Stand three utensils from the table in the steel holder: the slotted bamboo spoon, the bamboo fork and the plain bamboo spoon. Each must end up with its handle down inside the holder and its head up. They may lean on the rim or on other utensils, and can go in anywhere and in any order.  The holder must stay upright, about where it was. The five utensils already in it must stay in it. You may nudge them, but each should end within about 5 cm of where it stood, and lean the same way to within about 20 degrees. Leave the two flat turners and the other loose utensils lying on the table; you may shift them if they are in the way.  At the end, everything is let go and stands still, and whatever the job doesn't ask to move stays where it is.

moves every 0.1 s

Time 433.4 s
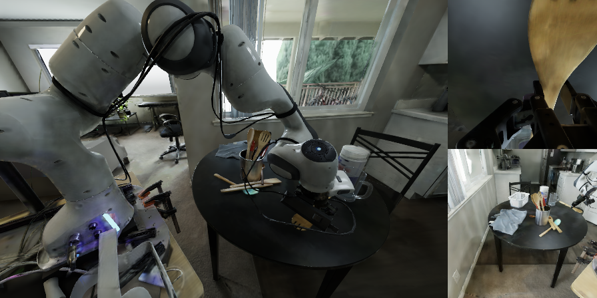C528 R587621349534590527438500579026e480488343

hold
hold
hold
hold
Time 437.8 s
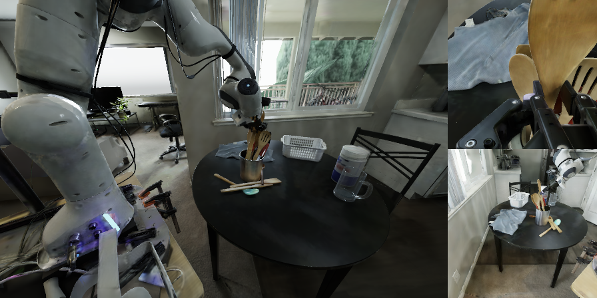C528 R543575442524571566591508458026e445458364

R495547485499502498490
R496539488
R496532490
R496526493
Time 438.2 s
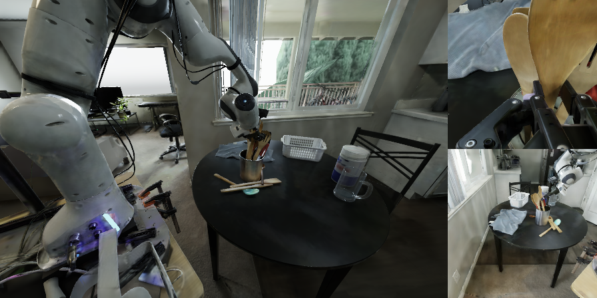C528 R541586439525571566590508458026e449462366

R497522493
R498515495
R499510496
R500507498501501498518
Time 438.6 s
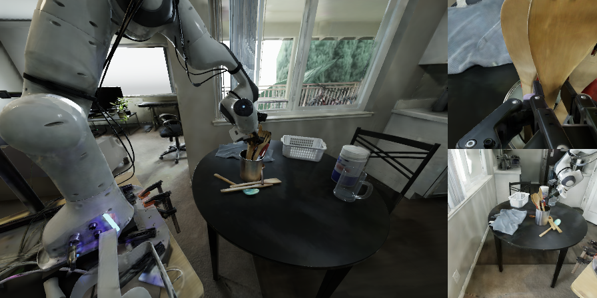C528 R540590438525571565590507458026e450463367

R500506498501501498518
R500506498501501498518
R499505498500501499510
R499505499
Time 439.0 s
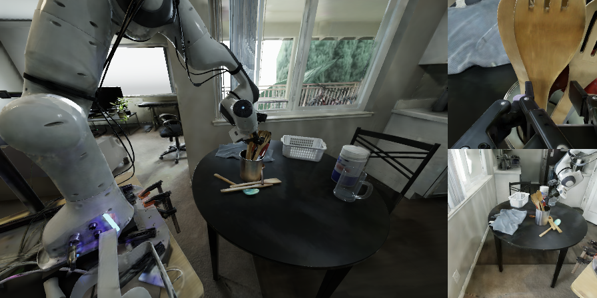C528 R540590438526571566590507458044e451463367

R499505499
R499505498
R500504498
R501504497
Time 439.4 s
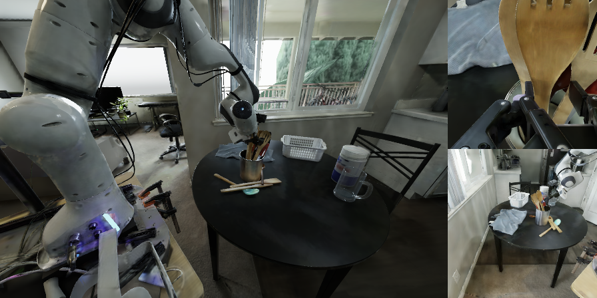C528 R540591438526570566590507458044e451464366

R501502498
hold
hold
hold
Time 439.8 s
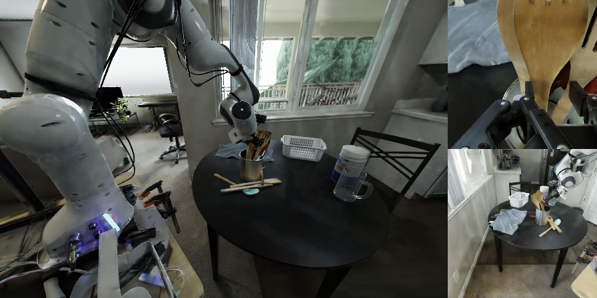C528 R540591437526571566590506457044e451464366

hold
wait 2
R499490495
R496482489
R492465479
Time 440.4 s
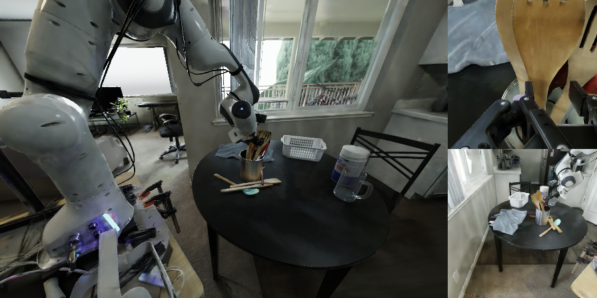C528 R541590436527571565590505456044e450463365

R486451470
R481441464
R477436461
R475442465
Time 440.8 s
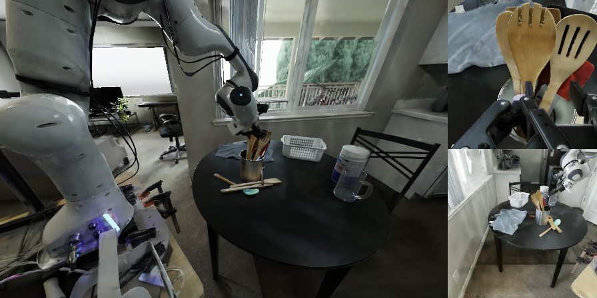C528 R540576429529570565590503456044e444455358

R474451469501499503500
R476465476501499503500
R478476481501499504500
R482487487500499504500
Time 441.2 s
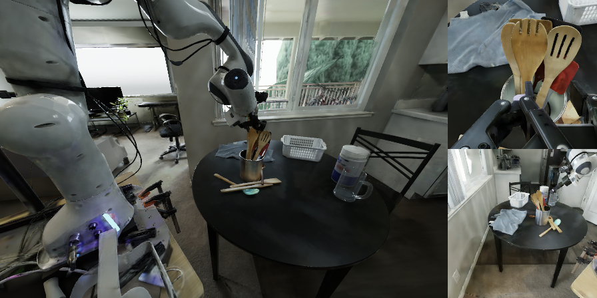C528 R537565423530570565590502456044e436448351

R485493492500499504500
R488497495501499504500
R490499496501499504500
R491499497501499504500
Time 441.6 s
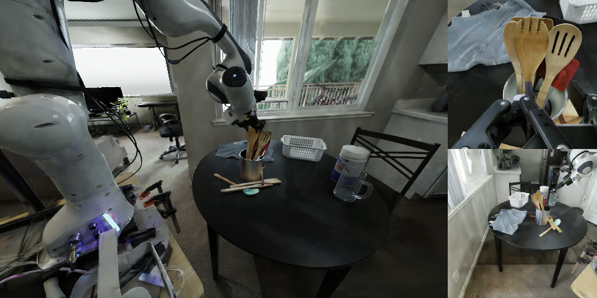C528 R536564422530570565590503456044e434447350

R491498497501499504500
R492497498501499503500
R494497499
R496497499
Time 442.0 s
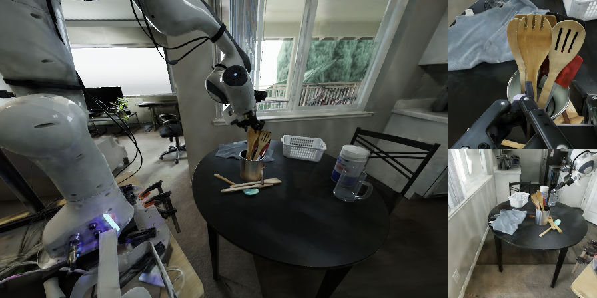C528 R534564421528571565590505456044e434446349

R498498500
hold
hold
R501501502
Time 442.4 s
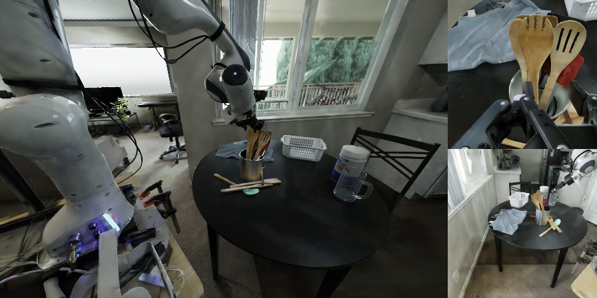C528 R533563420527570566590506457044e433446348

R501502501
R501502501
R501502501
R501502501
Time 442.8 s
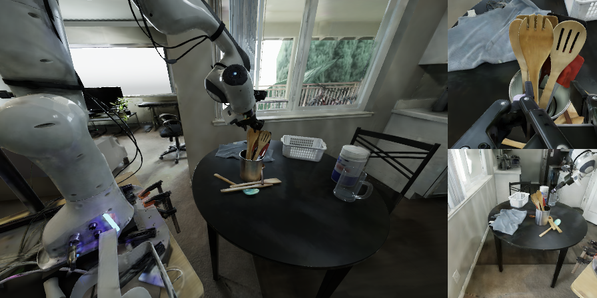C528 R533563421527570566590506457044e433446348

R501502501
R501502501
R501502501
R502502500
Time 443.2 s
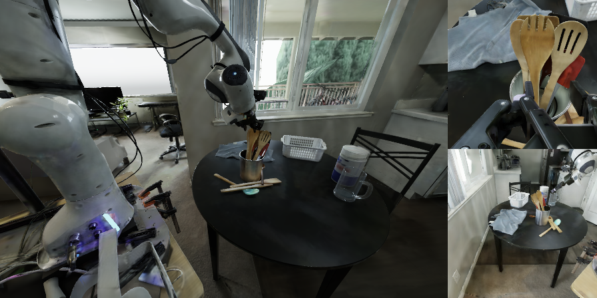C528 R533563421527570566590506457044e433446348

R502502500
R502501500
R502501500
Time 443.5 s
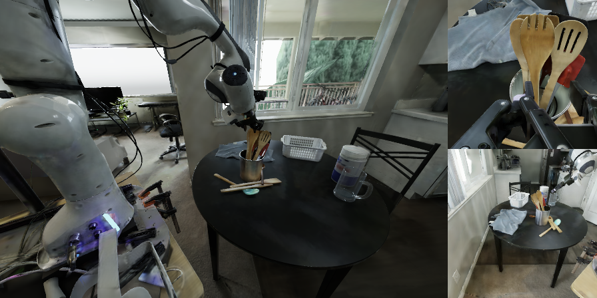C528 R533563421527571566590506457044e433446348

hold
hold
R502500501
R502500501
R502499501
R502499500
R502499500
R502500500
done
